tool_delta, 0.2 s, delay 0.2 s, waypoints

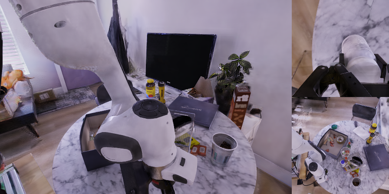R 46 487 256, 13 99 3, -32 1 95, 52. Camera 571, -2 45 89, 100 4 0

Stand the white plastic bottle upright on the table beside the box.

R498500516499500499461
